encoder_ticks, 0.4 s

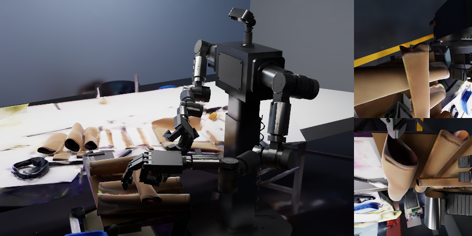R joints -68 125 -159 49 -3 -4 140, 456 199 124, 62 -7 -78, -53 -77 -35, 122, tips -60 -29 152, -101 -167 147, -78 -189 142, -6 -90 65. L joints -105 -73 -122 75 -94 -51 -101, 623 453 148, 5 -36 -93, 99 15 0, 102, tips -59 59 143, -82 171 130, -62 199 127, -11 105 33. Camera 946 1615 822, -32 -88 -34, -94 34 0
1274,3467,233,2602,2014,2000,3638,122,-60,-29,152,-101,-167,147,-78,-189,142,-6,-90,65,857,1222,661,2904,974,1464,895,102,-59,59,143,-82,171,130,-62,199,127,-11,105,33

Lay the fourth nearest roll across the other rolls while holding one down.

done
